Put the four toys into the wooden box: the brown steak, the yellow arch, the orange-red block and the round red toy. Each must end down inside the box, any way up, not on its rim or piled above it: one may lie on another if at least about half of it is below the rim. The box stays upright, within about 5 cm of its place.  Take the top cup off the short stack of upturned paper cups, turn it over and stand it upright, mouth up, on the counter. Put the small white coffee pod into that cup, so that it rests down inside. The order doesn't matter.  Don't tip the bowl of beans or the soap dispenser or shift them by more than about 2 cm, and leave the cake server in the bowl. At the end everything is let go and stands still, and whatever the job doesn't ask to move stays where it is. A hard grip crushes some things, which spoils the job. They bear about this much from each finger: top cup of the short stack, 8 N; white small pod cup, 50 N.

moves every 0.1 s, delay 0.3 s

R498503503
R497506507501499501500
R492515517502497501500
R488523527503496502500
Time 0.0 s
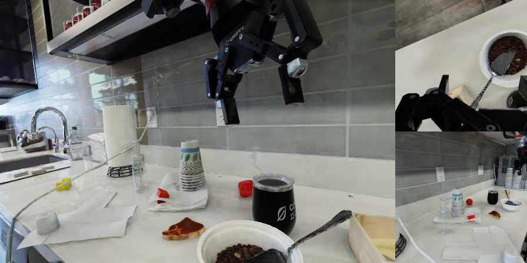C506 R517509307510597478448524582083e403422271

R481535542505494503500
R477544551506493504500
R474550557507492504500
R473553559507492504500
R472554560507492504500
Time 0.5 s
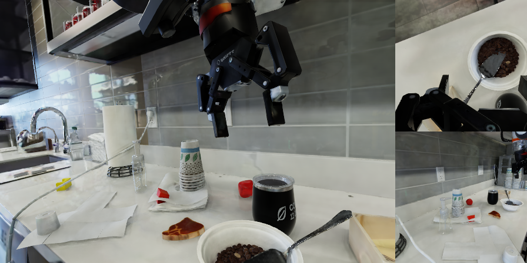C506 R513516314508598481443521580083e405422272

R472554560508492504500
R472553560508493504500
R473553559508493504500
R475549555507493504500
R477545551506493503500
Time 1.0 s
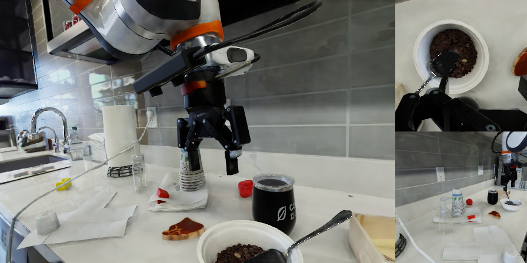C506 R503535335505599489433511573083e413420276

R482537542505494503500
R485531536505495502500
R490522526504497502500
R494515520504497501500
R498507513503498501500
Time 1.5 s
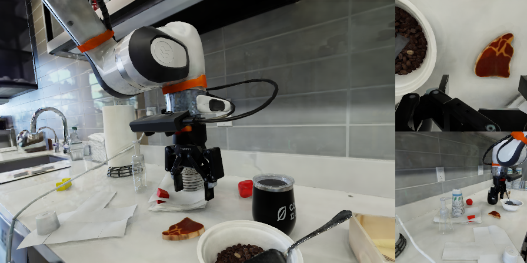C506 R493552353501600496426503567083e423419286

R500502510503498500500
R500499508
R500499507
R500499507
R500499507
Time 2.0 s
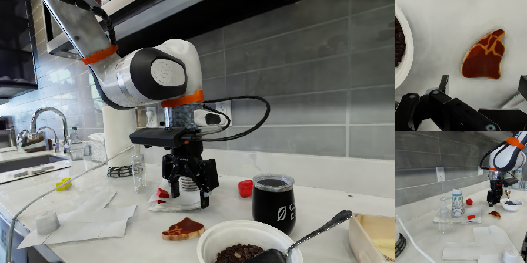C506 R491557357500600498425501566083e426420290

R500499505
R500499504
R500500502
hold
hold
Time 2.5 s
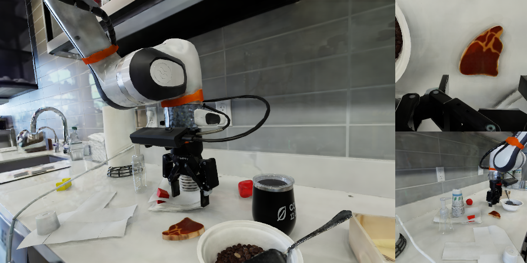C506 R491557358500600500424500565083e426420290

hold
R500504501
R500508501500498500500
R500519501
R500529501500498501500
R499534500
R498535498
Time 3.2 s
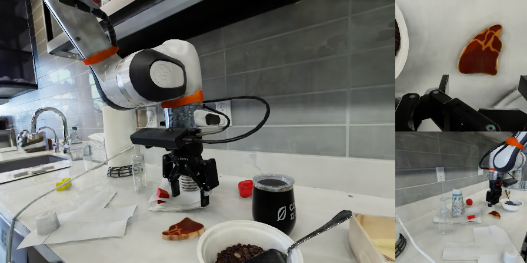C506 R491558359500600500424500564083e427420291

R498531498
R498527498
R498520498
R498515498
R498509498
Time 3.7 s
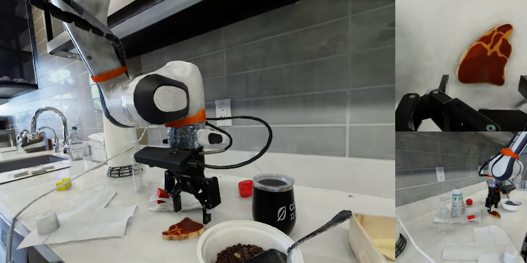C506 R492568359500600500423499563083e434422298

R498504498
R498501499
hold
R499499499
R499500499
